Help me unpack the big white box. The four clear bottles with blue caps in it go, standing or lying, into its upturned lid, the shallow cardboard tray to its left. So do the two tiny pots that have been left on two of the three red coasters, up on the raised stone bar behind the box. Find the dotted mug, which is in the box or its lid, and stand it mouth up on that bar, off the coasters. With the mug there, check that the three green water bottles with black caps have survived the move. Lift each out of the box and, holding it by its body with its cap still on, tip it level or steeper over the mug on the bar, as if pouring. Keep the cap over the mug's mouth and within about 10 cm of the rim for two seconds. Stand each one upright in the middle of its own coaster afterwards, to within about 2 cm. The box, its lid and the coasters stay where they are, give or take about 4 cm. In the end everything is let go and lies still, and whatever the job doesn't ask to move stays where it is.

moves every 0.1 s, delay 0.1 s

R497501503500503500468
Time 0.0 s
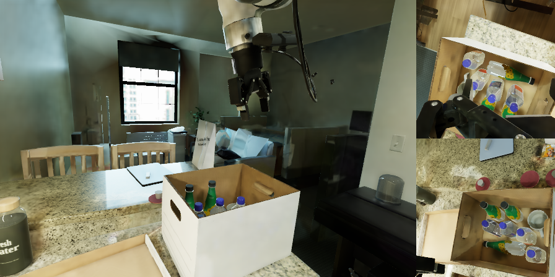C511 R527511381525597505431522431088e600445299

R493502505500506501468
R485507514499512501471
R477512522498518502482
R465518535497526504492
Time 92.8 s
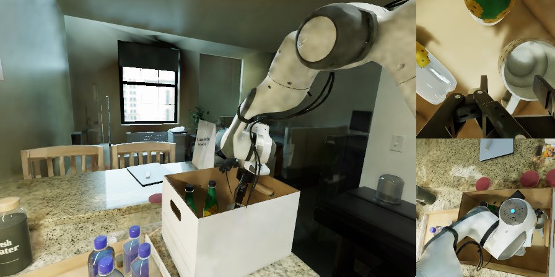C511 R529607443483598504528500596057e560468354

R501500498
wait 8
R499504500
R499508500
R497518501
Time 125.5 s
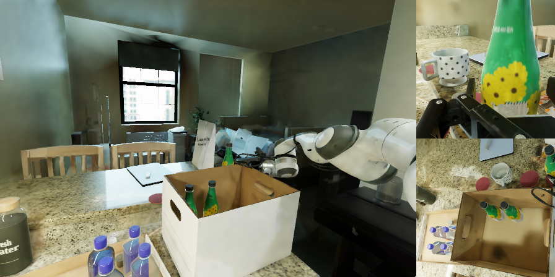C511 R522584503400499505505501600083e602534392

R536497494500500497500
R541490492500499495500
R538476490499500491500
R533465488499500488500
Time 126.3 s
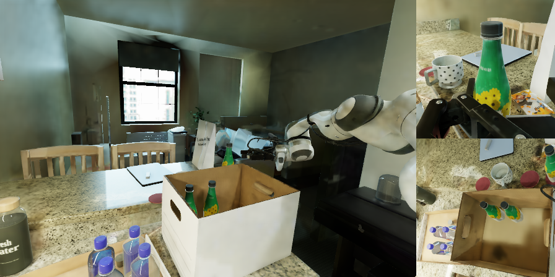C511 R537565506401511511512502599083e612508389

R495472445494505476500
R494487433494506477500
R492504420494506479500
R490514411495506480500
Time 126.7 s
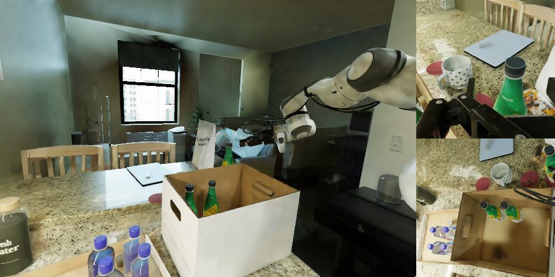C511 R534552497405529515516503599083e610483380

R489523408496506480500
R489528408497506479500
R490534412498506478500
R491538416498506478500
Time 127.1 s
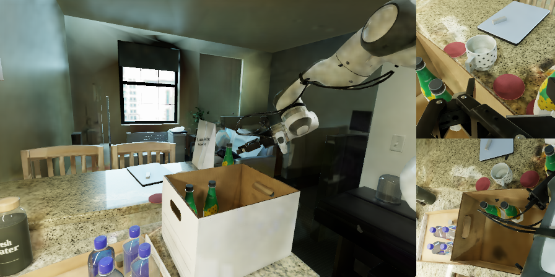C511 R528557475413546518524507597083e603464364

R492545422499505478500
R493550428499505478500
R492550441499504481500
R489548451499503483500
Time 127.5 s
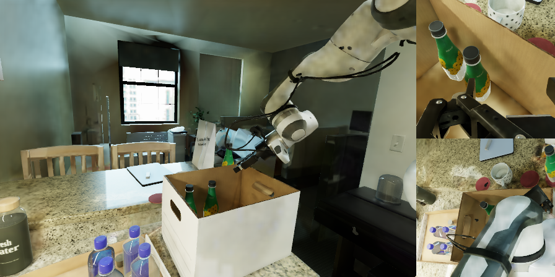C511 R524572450429567522533504594083e594454350

R487540467500502488500
R486534479500501491500
R486525493501500495500
R486520502501498498500
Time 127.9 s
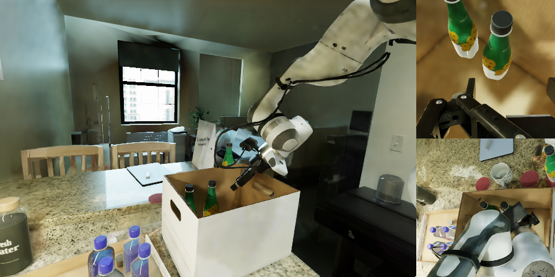C511 R522584438439576523538502593083e589454349

R488514506
R489509509502498500500
R490505510503498500500
R489503510503497501500
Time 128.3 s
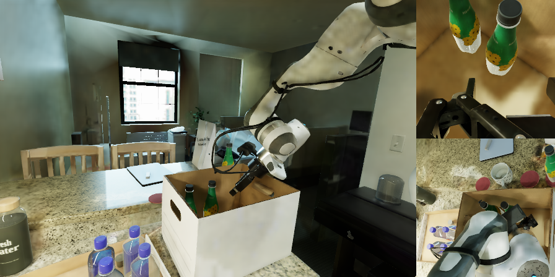C511 R522587436441578523539502592083e588455351

R488502509503497501500
R488502509502497501500
R489503508
R493503506
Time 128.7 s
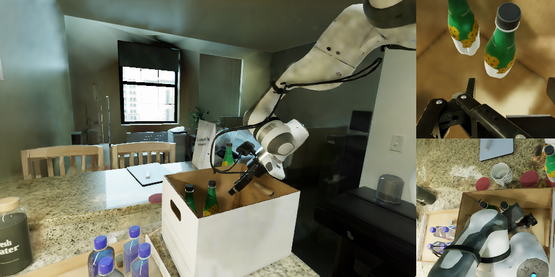C511 R520587437441577523537501593083e588456352

R497503503
R499502501
R501500500
R501498499
